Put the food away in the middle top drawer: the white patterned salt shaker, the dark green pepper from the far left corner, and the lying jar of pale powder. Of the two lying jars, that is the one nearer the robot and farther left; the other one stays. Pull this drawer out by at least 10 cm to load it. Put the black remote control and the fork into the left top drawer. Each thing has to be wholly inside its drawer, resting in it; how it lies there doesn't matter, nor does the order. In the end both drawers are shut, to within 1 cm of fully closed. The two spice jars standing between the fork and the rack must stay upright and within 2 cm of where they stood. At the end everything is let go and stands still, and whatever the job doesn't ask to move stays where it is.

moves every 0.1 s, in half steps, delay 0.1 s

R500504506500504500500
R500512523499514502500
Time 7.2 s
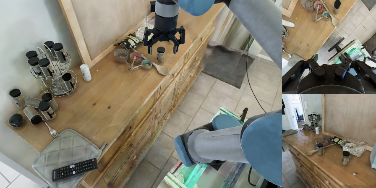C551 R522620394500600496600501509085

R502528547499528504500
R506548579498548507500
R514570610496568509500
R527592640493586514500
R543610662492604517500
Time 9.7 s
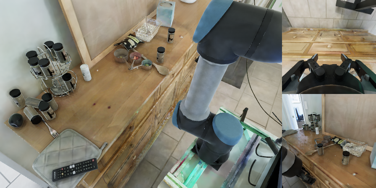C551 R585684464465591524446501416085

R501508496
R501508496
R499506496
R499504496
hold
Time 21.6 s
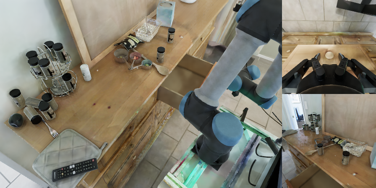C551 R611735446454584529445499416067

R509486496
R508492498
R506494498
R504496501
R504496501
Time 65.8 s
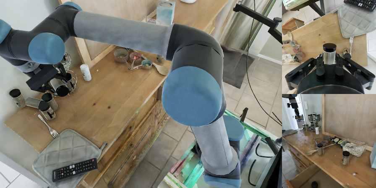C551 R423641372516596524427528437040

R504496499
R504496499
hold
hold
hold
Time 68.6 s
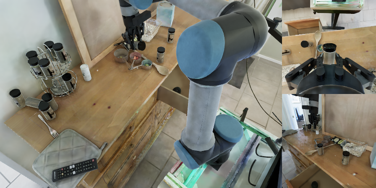C551 R502649446514598488436499423040

R738526555482490525490
R751530543483490529490
R753530526488490532490
R745532512490490534490
R731530497494492533490
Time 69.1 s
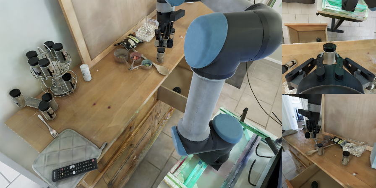C551 R538653453501598479441483421040

R713530483498492532490
R692528474502492531490
R672528469503494528490
R649524467507494525490
R626522467506496521490
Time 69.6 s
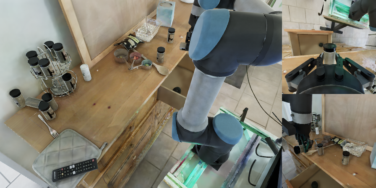C551 R566657451487597478447475419040

R603518469507496517490
R580516473506496513490
R557512481504498509490
R536508488504498507490
R519504493
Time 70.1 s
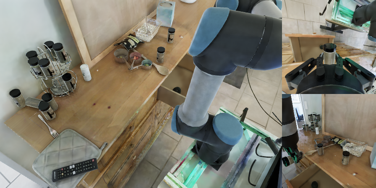C551 R581660446479596480451472417040

R510502497
R504502499
hold
hold
hold
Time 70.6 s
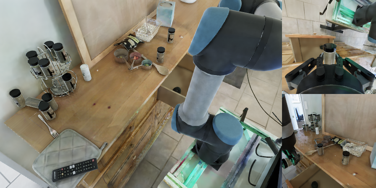C551 R582660446478596481452472417040

hold
R502504506
R503518520501500498490
R509542541503502497490
R513570567507502496490
R518602590510502497490
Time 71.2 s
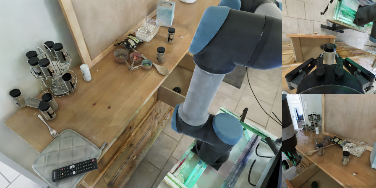C551 R583663449479596482451474417040

R519632611514504496490
R518660623515504496490
R516682630517504495490
R512702631519504495490
R506716627521506494490
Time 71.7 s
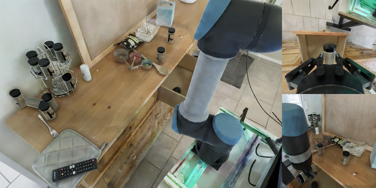C551 R587682464480597490449481416040

R500724616522506496490
R492726601522506496490
R485722585522504496490
R479712570520504497490
R476696552518504497490
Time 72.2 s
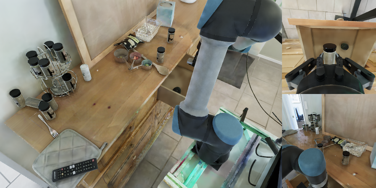C551 R587717483483598503447493416040

R473676538516504498490
R474652526514504498490
R475624515512502499490
R479592508508502500490
R484560502
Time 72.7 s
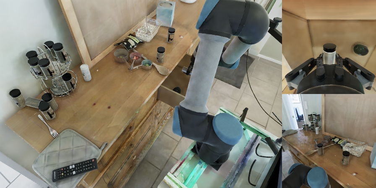C551 R584740488484598512445501416040

R489536499
R491520498
R493512498
R496508499
R496504499
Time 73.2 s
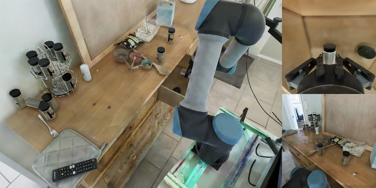C551 R583745488484598513445502417040

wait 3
R502496501
R502496501
R502496501
R503496503
R503496503
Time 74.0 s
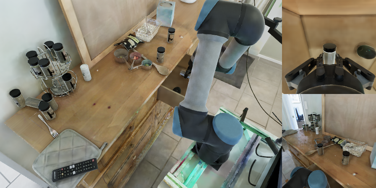C551 R582745488484598512445501417040

R503496503
R503496503
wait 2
R499510502
R495520503
R493528504
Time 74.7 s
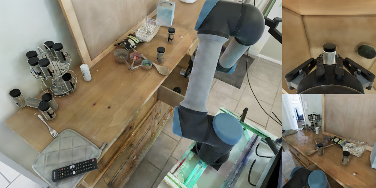C551 R583745489484598513445502417040

R491534504
R488536503
R488536503
R488532501
R490526501
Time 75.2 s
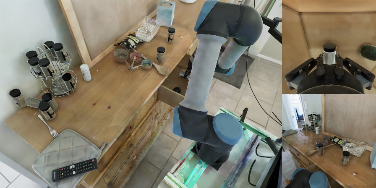C551 R582749490484598513445502417040

R491518498
R493514498500500500519
R493510498500500500519
R493510498500500500519
R495508495498500501519
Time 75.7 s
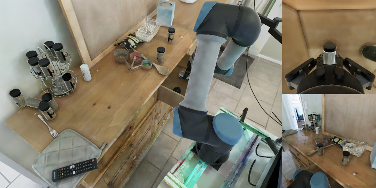C551 R581750490484598513445502417040

R495506495498500501519
R497504497
hold
hold
hold
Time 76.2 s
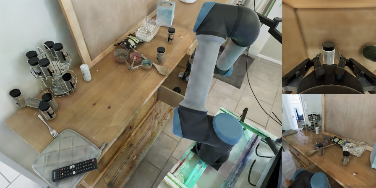C551 R581751489484598513445502417059

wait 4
R506486498
R510476497
R511464495
R514458492
R513460493
R511470493
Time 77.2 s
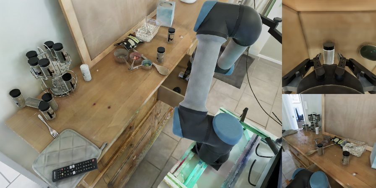C551 R582748489484598512445501417059

R507480494
R505488495
R503492497
R501496498
hold
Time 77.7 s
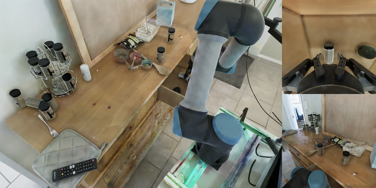C551 R583745488484598513445502417059

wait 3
R501488502
R505456505
R512406507
R518346506
R522286498498502499500
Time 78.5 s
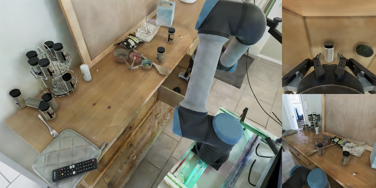C551 R583740488484598512445501417059

R522236482
R518282481
R512260460498502499500
R506248436496502499500
R502298444
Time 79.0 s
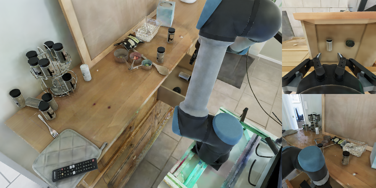C551 R586703485484598511444500417059

R496282422
R490284407
R485286394498502499500
R482306393
R485348411
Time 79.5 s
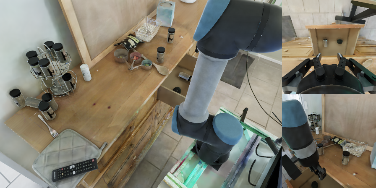C551 R585674474484598510443499418059

R488398437
R494440462
R497468482
R500484492
R501490498
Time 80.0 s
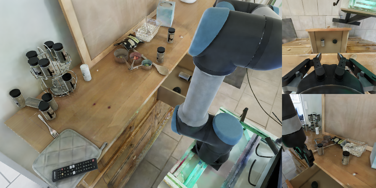C551 R583659464485598509443499418059

R502494501
R502496501
hold
hold
hold
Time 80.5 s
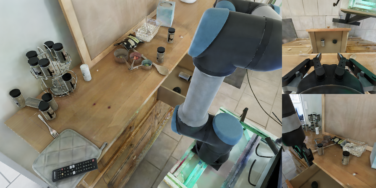C551 R583658464485598509443499418059

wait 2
R491502504
R464502514500496500500
R423502529501492502500
R371504544502488501500
R313506553502482501500
R256508556504478501500
R294506542504482501500
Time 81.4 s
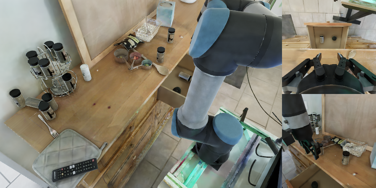C551 R567658470484598509448500415059

R254510532505480503500
R212512514505478505500
R261512505503482503500
R215514484503478505500
R284512480503482503500
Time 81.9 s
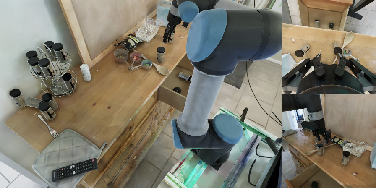C551 R533659474482598510456501410059

R234516456503478505500
R297514460501484504500
R243518429502480506500
R302516440501486504500
R252520406502482506500
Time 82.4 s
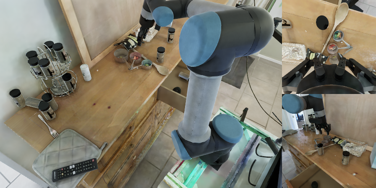C551 R494661467478597510466502406059

R310516422502486506500
R270520389500482506500
R247524358500480508500
R294520378500482506500
R289522357500482506500
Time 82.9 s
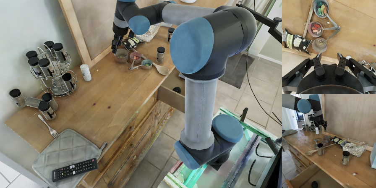C551 R461663452475596508474501403059

R304522351500482506500
R321522355498484507500
R358520376497488505500
R403514414499492504500
R442510445
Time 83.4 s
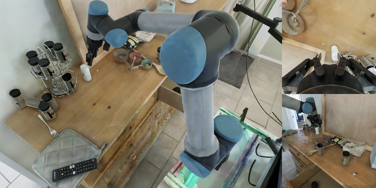C551 R437666435471596506481501402059

R469508469
R483506484
R491506490
R494506493
R497506495
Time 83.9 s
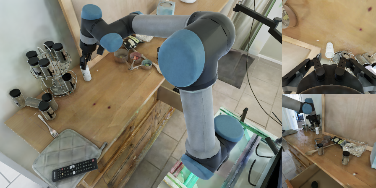C551 R432666430470595506483501401059

R497504497
hold
hold
hold
hold
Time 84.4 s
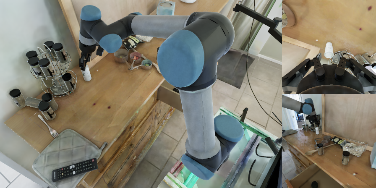C551 R431667429470595505483500401059

hold
R497510503
R491522504
R489526505
R487534506
R485538504
R485542504
R485546504
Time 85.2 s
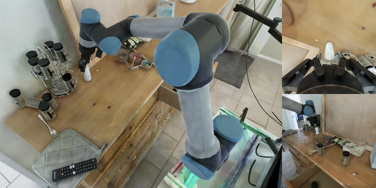C551 R429671430470595505483500401059

R486544502
R492534500
R496524499
R498514499500500500460
R499508498500500500460
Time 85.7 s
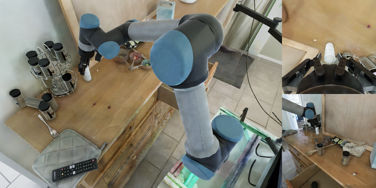C551 R428676430470595506483500401059

R499506498500500500460
R499504498
R502502499499500498460
R502502499499500498462
R502502499498500499462
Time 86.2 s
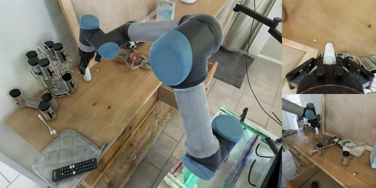C551 R428677430470595506483501401038

R502502499498500499462
hold
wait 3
R501490502
R501478502
R499466502
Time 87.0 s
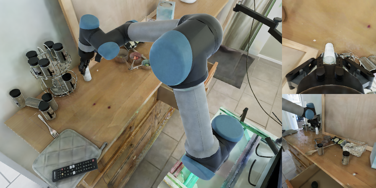C551 R428677430471595505483500401038

R497456503
R497446503
R495444503
R495442503
R495440503
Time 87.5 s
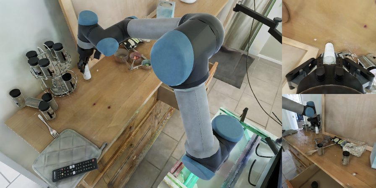C551 R427672430471596504483499401038

R495438503
R495434503
R495434503
R495438503
R497450503
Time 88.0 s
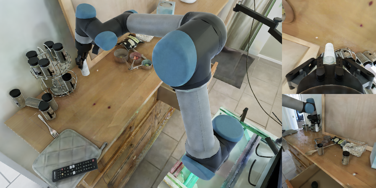C551 R427665430471596504483499401038

R497462503
R499470502
R499476502
R499480502
R499482502
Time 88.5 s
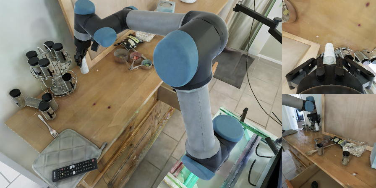C551 R427662431471596504483499401038

R498484501
R500488500
R500492500
hold
hold
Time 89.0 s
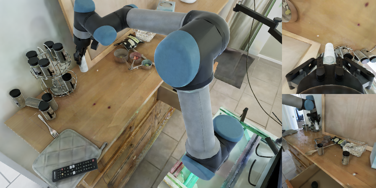C551 R427660431470595505483500401038

hold
R500504500
R500504500
R500504500
R500504500
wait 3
R513500511
R552490540502502499490
R614476578504506499490
R688460616504510499490
R763444644506514498490
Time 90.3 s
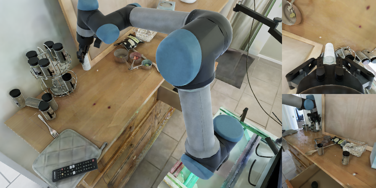C551 R434658437471595506482501402038

R728454618504512499490
R777448617506514498490
R709462579504512499490
R764460577506514498490
R704470552504510499490
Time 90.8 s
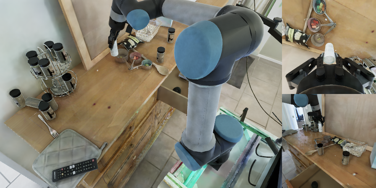C551 R471651455472595510475503403038

R764468544505514497490
R704476529503510497490
R758476515505514497490
R796480494505518497490
R743486488506514498490
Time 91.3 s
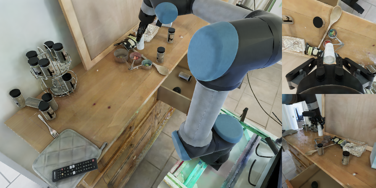C551 R507647461474596515469506405038

R762492466506516498490
R756500445505518497490
R698502450505514497490
R692508437505514497490
R670512432505514497490
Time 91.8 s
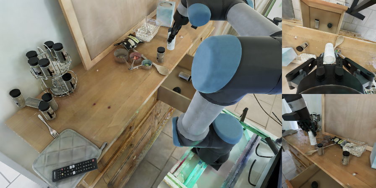C551 R544646456477595520461510408038

R650516434503512497490
R617514442504510499490
R578512459502506499490
R545508474
R523504484
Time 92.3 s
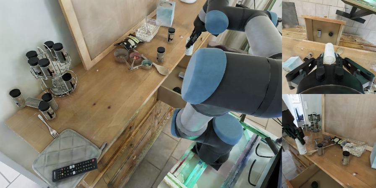C551 R563648448479595523456512411038

R510502491
R505502495
R501502498
hold
hold
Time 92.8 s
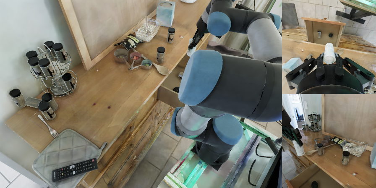C551 R564648446479595523456512411038

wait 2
R502508508
R510536530498502501490
R522578560496504501490
R535632592494506502490
R545688614492508502490
R551740623490510503490
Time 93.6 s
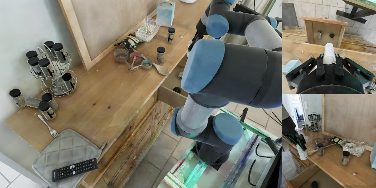C551 R567659454479595521455510411038

R542700596492508502490
R541728584492510502490
R536750567490510503490
R527702549492508502490
R524724535492510502490
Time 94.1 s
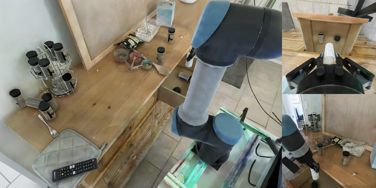C551 R573693469479596518451505413038

R519730518490510503490
R515732502490510503490
R510714491492508502490
R507668486494506502490
R503614487
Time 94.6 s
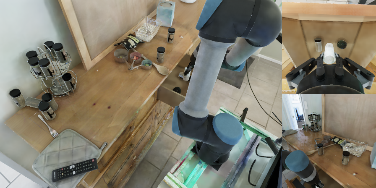C551 R575723471478596515447501415038

R502568491
R500536494
R501518498
R501510498
R502506499
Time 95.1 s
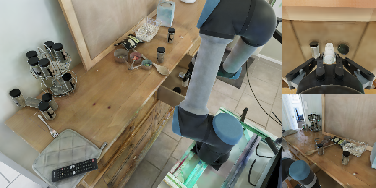C551 R575734470478596514446500416038

R502504499
hold
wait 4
R495508503
R489518507
R486528510
